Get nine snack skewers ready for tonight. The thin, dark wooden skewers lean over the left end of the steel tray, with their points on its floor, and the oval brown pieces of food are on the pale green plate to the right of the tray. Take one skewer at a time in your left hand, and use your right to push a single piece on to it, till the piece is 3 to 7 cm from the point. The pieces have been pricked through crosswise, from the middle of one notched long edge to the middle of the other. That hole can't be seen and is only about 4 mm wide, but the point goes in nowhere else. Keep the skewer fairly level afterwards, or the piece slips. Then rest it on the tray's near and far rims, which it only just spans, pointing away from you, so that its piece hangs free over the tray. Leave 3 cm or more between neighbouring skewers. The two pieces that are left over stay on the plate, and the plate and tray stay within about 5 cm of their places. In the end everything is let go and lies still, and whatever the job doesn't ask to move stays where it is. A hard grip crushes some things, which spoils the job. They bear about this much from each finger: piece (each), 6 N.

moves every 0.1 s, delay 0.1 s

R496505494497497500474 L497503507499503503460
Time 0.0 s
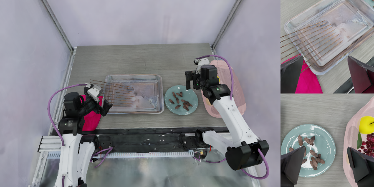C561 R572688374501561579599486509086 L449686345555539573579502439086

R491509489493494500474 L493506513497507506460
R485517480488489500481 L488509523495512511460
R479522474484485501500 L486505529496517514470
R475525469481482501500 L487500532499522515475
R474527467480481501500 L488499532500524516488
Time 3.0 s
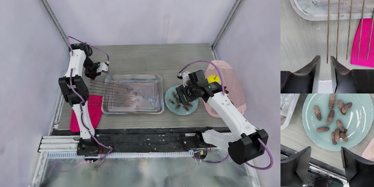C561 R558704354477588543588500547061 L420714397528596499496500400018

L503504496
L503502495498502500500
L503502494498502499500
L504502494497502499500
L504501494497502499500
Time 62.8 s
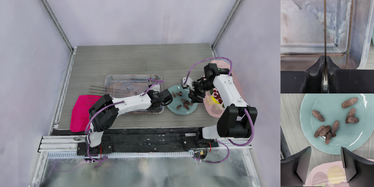C561 R569710358451587505511500599060 L512727351499587549600501500002

L500500499499500500514
L500499499
L500494499
L500488499
L502478499
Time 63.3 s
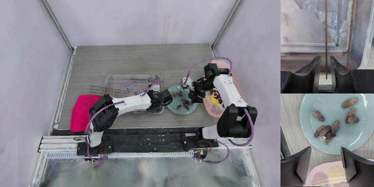C561 R569710358451587505511500599060 L512727350498587549600503500017

L504468501
R497503502500498498500 L503465503500502497500
R494505504501497496500 L499467503500503498500
R490509508501494493500 L485473506499510499500
R486512511502493491500 L474473511499515499500
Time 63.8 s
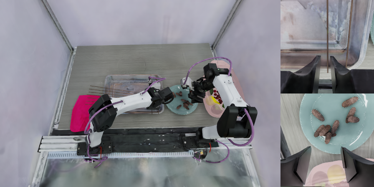C561 R569710358453588505511500599060 L511722350496588548600505499017

R485514515502492489500 L464475517498521498500
R486515517503492488500 L461480519498525498500
R491512516503494490500 L475486514499523497500
R491511517504494490500 L479490514499525496500
R490510519505494490500 L479491514498527496500
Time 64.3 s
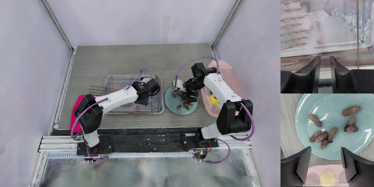C561 R564715360463593501500499600060 L495718355500590544598509481017

R489508517505494491500 L484490512499524495500
R487508519505493491500 L478487517500524495500
R487508521506493490500 L478488517500527495500
R489505521506494491500 L483489513500524495500
R487505523507493491500 L478489516500525496500
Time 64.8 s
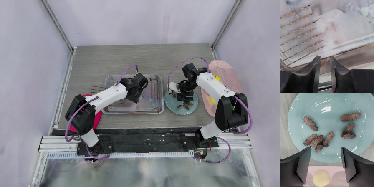C561 R560720362474597498490499600060 L483719360508593537591508459017

R486503526508493491500 L478490516501528496500
R486501525508494492500 L483490512501525495500
R484502525507493491500 L477490514501526495500
R484503526507493491500 L476489515501528495500
R485501524507494492500 L482489512501525495500
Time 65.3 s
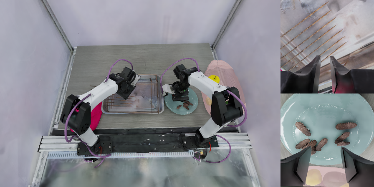C561 R556724366485599499482499598060 L470719365515594531580507440017

R485502523507493492500 L477490512500526496500
R486502522507493492500 L476490512500528496500
R486500522507494494500 L482489511500525496500
R486500521507494494500 L477489516500525496500
R487499520507495495500 L477491517500528496500
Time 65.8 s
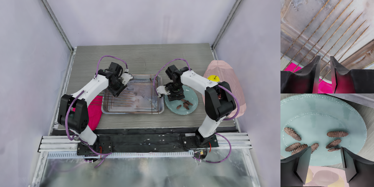C561 R553728370495600500474499596060 L457718370520595523565506424017

R488498519506495496500 L483494514499525496500
R490497516505497498500 L477496514498526496500
R492495514505498499500 L476495514498528496500
R492494513505498500500 L483494513499525495500
R492494512504498500500 L477494514499525495500
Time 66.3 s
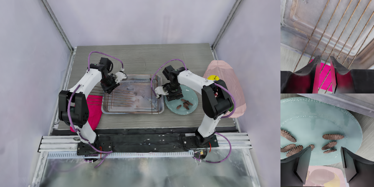C561 R552729372500600502471498596060 L445718375522596514544503410017

R492494512504498500500 L477494512498527496500
R492495510504498500500 L482494512499524495500
R496498506 L480495511499522495500
R499500502 L485496507498521495500
L487495508498520494500
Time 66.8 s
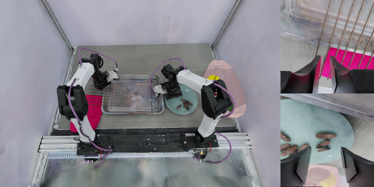C561 R550727375500600506469494595060 L432718381523597507523501403017

L490495508499518494500
L495495504499514494500
L498495502499512494500
L500494503499510494500
L499495503500509494500
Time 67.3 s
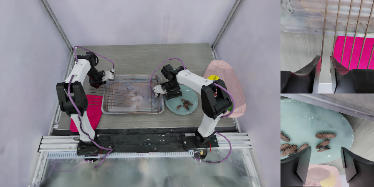C561 R550727375500600506469494595060 L426718383523597501507499400017

L498496503500508494500
L498496503500507494500
L498495504500507494500
L499495504500506494500
L502496502500505494500
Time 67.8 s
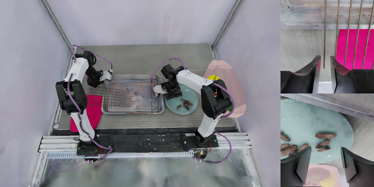C561 R550727375500600506469494595060 L423718384523597498500498400017

L504496501500503494500
L506496500500502494500
L506496501500502494500
L506496501500501494500
L506495501500501494500
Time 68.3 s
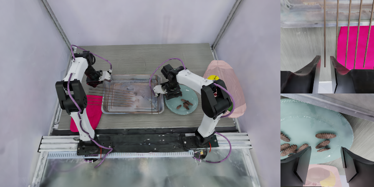C561 R550727375500600506469494595060 L422718385523597497498498400017

L506496501500501495500
L506497500500501496500
L504499499
L503500499
hold
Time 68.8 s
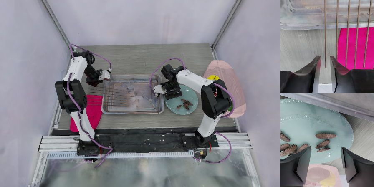C561 R550727375500600506469494595060 L424717385527596497497498400017

hold
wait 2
R498506499 L499508501
R497511498500499501500 L499515501
R498512497 L499517501
R499516495 L499520500
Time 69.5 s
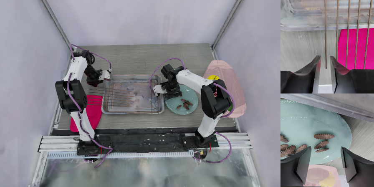C561 R549728376499600508469492595060 L424718385528596497496498400017

R501518493 L499518500
R501519492 L499517501
R501517492 L499515501
R501516492 L499511501
R501516492 L499508501
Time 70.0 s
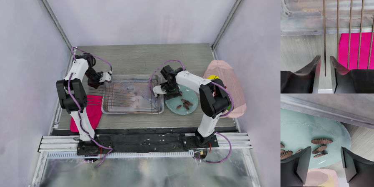C561 R549731377498600509469491595060 L424723385528596497496498400017

R501517492 L499506500
R501516492 L499506499
R501513492 L499506499
R502510491 L499505499
R502509490 L499503500
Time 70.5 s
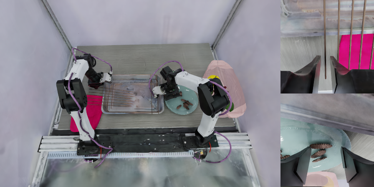C561 R548733377498600509469491595060 L424724385528596497496498400017

R502509490497499500500
R502507491
R500503495
R500503495
R500503495
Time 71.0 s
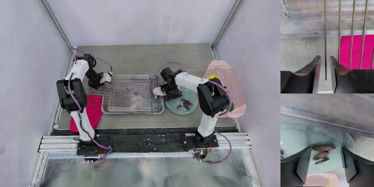C561 R549735376499600508469492595060 L424725385528596497496498400017

R500503495499499500482 L499499499500500500482
R500503495499500500482 L499500499500500500482
R500502495498500500486 L499499499500500500490
R500502494
R500502494
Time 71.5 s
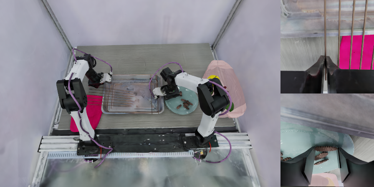C561 R549735376499600508468492594044 L424725385528596497496498400002

R500502494
R500502494
R500502495
R500502496
R499502496
R500502496
R499502496
R500502496
R500502496
R499496496 L499492500
R499490496 L498484499
R497480496500499502500 L497471496500497498499
R495470497502497503500 L497458495501494496499
R489458500508495506500 L501450490502489493499
R485448507515493509500 L507445482502485490499
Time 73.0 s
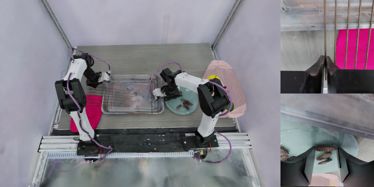C561 R548734373498600505467495594044 L422721383529596496499496400002

R482444511519491511500 L518453471499482488499
R482448511519490511500 L526463465497480487499
R487462509515492507500 L527477468496483488499
R487468510515493507500 L531488464493483488499
R486470512516493508500 L534491466493482489499
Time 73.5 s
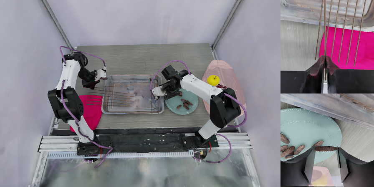C561 R543719373486597518459478589044 L424708373537593502517495402002

R485469513517493509500 L536491467493482489499
R483467515519493510500 L538488469495481489499
R481468517520493511500 L541486472496482489499
R482471516520493511500 L541487471496481489499
R481472517520493511500 L543487472496481489499
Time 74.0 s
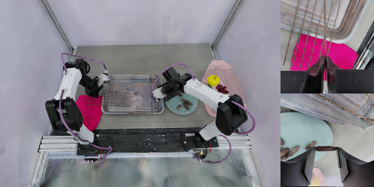C561 R538715372476593527454465582044 L433706358544590500535483408002

R480471518520493511500 L543486473495481489499
R479470519521493512500 L544486474495481489499
R483472519518495510500 L535489485496485490499
R482473519518495510500 L535489484496485490499
R480473520519495510500 L537488484496484490499
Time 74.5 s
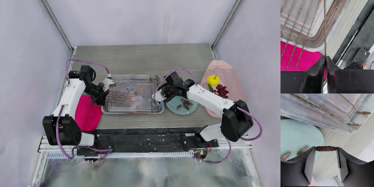C561 R534713372466587535451452572044 L445703345549587503550474417002

R478474519519494511500 L541488480496484490499
R481473518518496510500 L538486483497487490499
R479472520518496511500 L533486489497487491499
R478472521518496511500 L529489493497488491499
R478474520518496511500 L527492494497490492499
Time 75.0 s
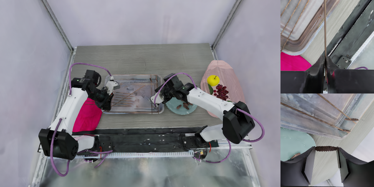C561 R529713373458581540449442564044 L454700337553585506560468427002

R480474519517497510500 L525491494498492492499
R482473519516498510500 L523490497499493493499
R485472519515499509500 L520491500500495493499
R486473519514499509500 L516493502500497494499
R486475518514499508500 L513495504501498495499
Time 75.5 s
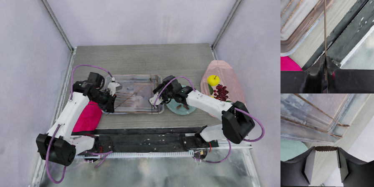C561 R524713374451575544450435557044 L459699333554584508565464434002

R485476517514498508500 L512495505501499495499
R484477516514498508500 L511495505502500495499
R486477516513499508500 L511495505502500495499
R489477516512500507500 L510496504502501496499
R491477516510501506500 L507496503502501497499
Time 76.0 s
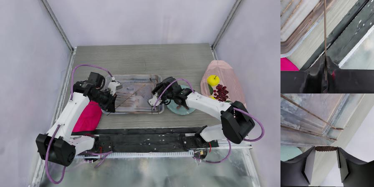C561 R521713375447571546451430551044 L461698334556583509566462435002

R493478515509501505500 L504498502
R494479514509501505500 L501498502
R494479514508501505500
R495481513508502504500
R497484511506502503500
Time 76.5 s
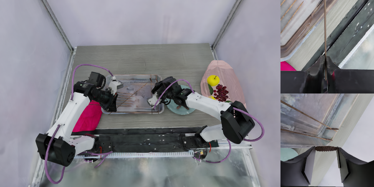C561 R520711376444567549452426548044 L462698334558581509564462434002

R499487509504502502500
R500490506503502501500
R500492505
R500492504
R500493503
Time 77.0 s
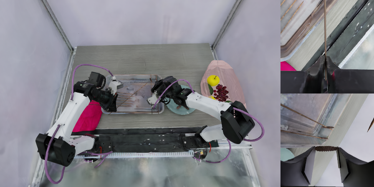C561 R519709378444565552454424546044 L462698334558581509564462434002

R500496502
hold
hold
hold
R490491501500501500500
R480482502500502500500
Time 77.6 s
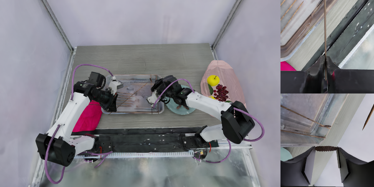C561 R519707379444564553455423545044 L462698334558581509564462434002

R471474504500504499500
R469479502497505498500
R482497500495506496500
R495509498493506495500
R505518496493505495500
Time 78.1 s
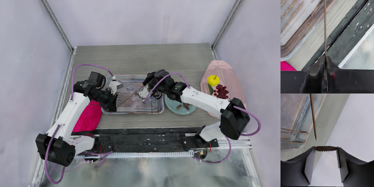C561 R507693382442558557458419541044 L462698334558581509564462434002

R506519496494503495500
R503516496495502496500
R502515496495502497500
R501514496495501497500
R501514497496501497500
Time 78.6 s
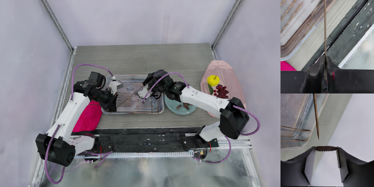C561 R508694381445561557458421544044 L462698334558581509564462434002

R501512497496501498500
R501507498
R501503498
hold
hold
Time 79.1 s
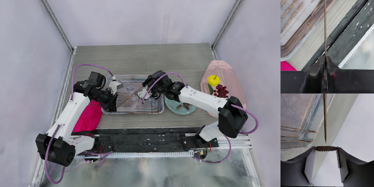C561 R508697381447564555456423547044 L462698334558581509564462434002

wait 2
R499499498501499500500
R498499496
R497499495500498500500
R498499496
R499499497
R499499497
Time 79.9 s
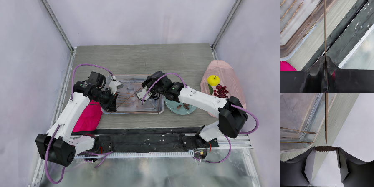C561 R507698379446564555456423547044 L462698334558581509564462434002

R498498497501498500500
R498499496
R498499497
R498499497
R497498495501498500500
R497498495
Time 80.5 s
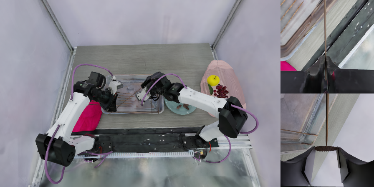C561 R506698378446564554455424546044 L462698334558581509564462434002

R496498493501497500500
R495498492500497500500
R492498491500497501500
R490498490
R488497489500498502500
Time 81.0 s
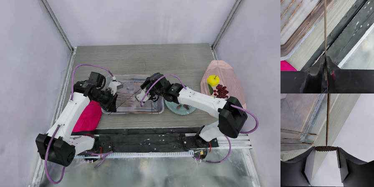C561 R506698377447565554454424546044 L462698334558581508564461434001

R487497488 L501500502
R485496487500498503500 L501500502
R483496486500498503500 L501500503
R500500500500500500500 L501500504
R500500500500500500500 L501500504
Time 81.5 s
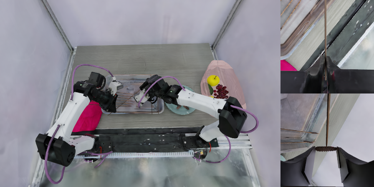C561 R506698376450565557454424547044 L462698333557582507564461434001

L502500504
R498500499 L501500504
L501500504
L501500503
R498500499 L501500502
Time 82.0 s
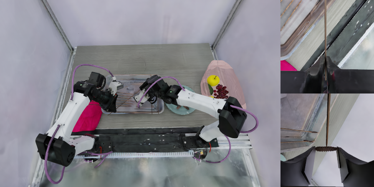C561 R506698376451565558454424547044 L462698334557582508564462433001

R498500499 L501500502
R497500498
R497500498
R497500498
R497500498
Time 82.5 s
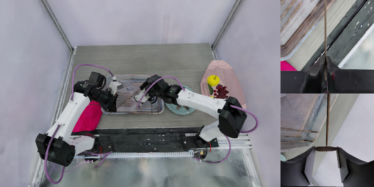C561 R506698376451565558455424547044 L462698334557581509564462433001

R504500504
R510500510
R510500510
R513500511500498502500
R515499511500498503500 L499501495
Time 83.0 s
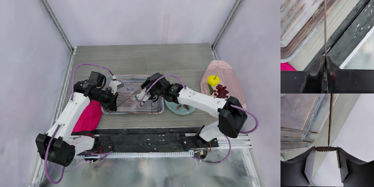C561 R507698378449566555454424547044 L463697336558581511564463433002

R515498510500499503500 L498502493497501500499
R512498506 L498502491496501501499
R507497500503501501500 L498502490495501501499
R504498497503502500500 L498502490495501501499
R504498497503503499500 L498502491496501501499
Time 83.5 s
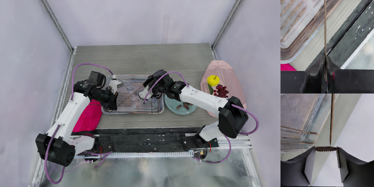C561 R508698380444565551455424548044 L463697336558580512564463433002

R503499496503504499500 L499501493497501500499
R503499495504504499500 L499501495
R505498497504505499500 L500501498
R507498499503506499500
R510498501503507499500
